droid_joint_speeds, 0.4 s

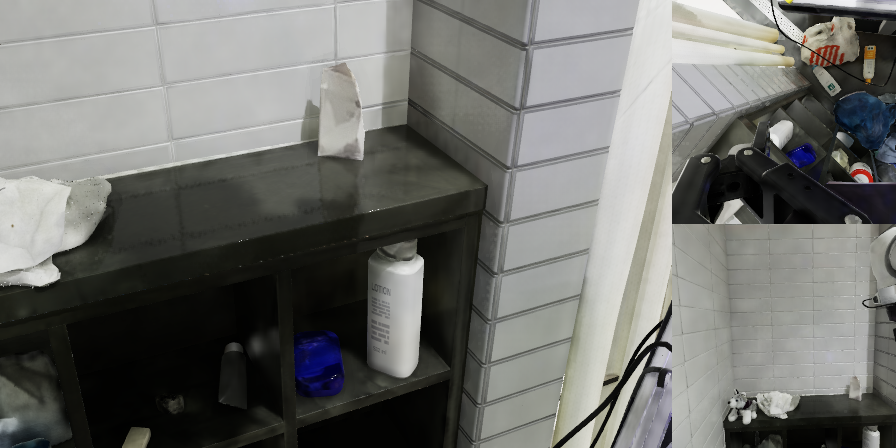R joints -10 -50 -5 -157 -22 101 -13, 240 -148 328, -16 -30 -94, -10 95 -28, 88. Camera 71 422 441, 44 -74 -51, -86 -51 0

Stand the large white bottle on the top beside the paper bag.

[0.00, 0.39, 0.06, 0.04, -0.35, 0.08, 0.09, 0.00]
